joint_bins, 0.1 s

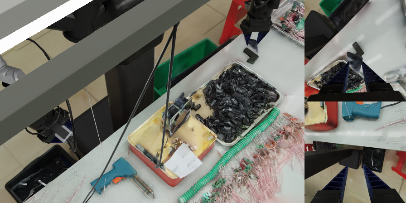R joints 80 -69 -29 -125 71 -40 53, 39 -388 88, 20 36 -91, 12 -93 -35, 47. L joints 20 60 19 -121 65 90 -65, 205 426 88, 1 -1 -100, 60 80 0, 40. Camera 717 -630 1227, -42 40 -82, 69 72 0

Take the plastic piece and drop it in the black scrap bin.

130 127 117 121 124 124 136 118 127 128 131 120 133 128 129 0
